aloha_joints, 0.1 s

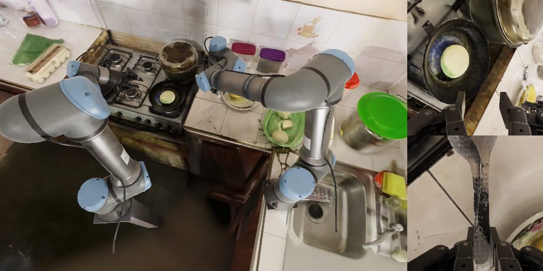R joints -53 -116 -95 -59 90 4, 573 -119 233, 0 0 -100, 53 -84 0, 19. L joints -66 -102 -119 -48 42 -3, 580 282 307, 32 -67 -67, 29 -60 74, 41. Camera -186 -11 1160, 46 -3 -89, -6 -100 1
[-1.156, -1.773, -2.074, -0.835, 0.734, -0.055, 0.47, -0.928, -2.023, -1.663, -1.031, 1.576, 0.068, 0.21]

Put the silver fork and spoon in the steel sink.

[-1.156, -1.773, -2.074, -0.835, 0.734, -0.055, 0.47, -0.935, -1.918, -1.643, -1.156, 1.577, 0.151, 0.00]
